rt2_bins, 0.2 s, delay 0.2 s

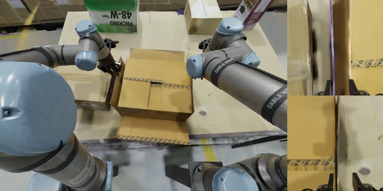R 491 -301 263, 0 0 -100, -9 -100 0, 32. L 532 159 220, -1 -21 -98, -8 -97 21, 31. Camera 64 -4 900, 44 0 -90, 1 -100 1

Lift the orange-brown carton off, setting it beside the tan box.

0 128 128 129 128 128 128 161 128 128 129 128 128 128 163
